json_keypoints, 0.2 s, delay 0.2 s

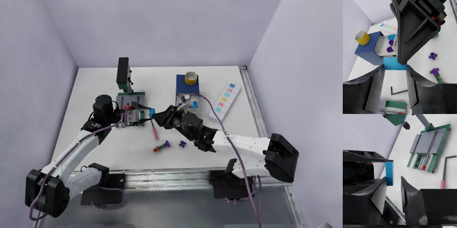R 228 40 249, 73 67 -11, 39 -55 -74, 26. L 233 75 253, 18 -98 -13, -90 -10 -42, 42. Camera -184 -2 954, 51 -2 -86, -3 -100 1
{"right": {"points": [140.2, -40.8, 262.2, 218.6, 52.9, 265.7, 236.8, 27.5, 231.5]}, "left": {"points": [211.7, 191.6, 269.4, 205.0, 71.4, 240.2, 260.5, 77.8, 266.4]}}

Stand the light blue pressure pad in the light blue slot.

{"right": {"points": [139.2, -39.2, 263.1, 218.5, 53.6, 267.8, 236.5, 28.6, 233.6]}, "left": {"points": [211.6, 191.7, 267.5, 223.1, 73.7, 246.4, 241.3, 75.7, 254.6]}}
